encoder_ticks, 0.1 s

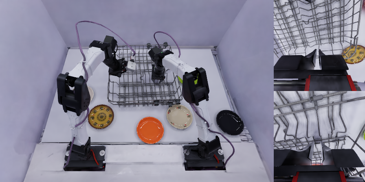R joints 25 139 119 -59 7 31, 440 -95 26, 21 -3 -98, -11 -99 1, 26. L joints -17 117 107 -67 28 79, 409 134 145, 5 -51 -86, -98 12 -13, 10. Camera -117 47 858, 50 -1 -86, -1 -100 1
2334,3635,3406,1373,2129,2398,26,1859,3379,3268,1285,2365,2944,10

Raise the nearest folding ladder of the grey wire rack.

2332,3667,3393,1375,2140,2398,26,1811,3373,3184,1228,2390,2805,11
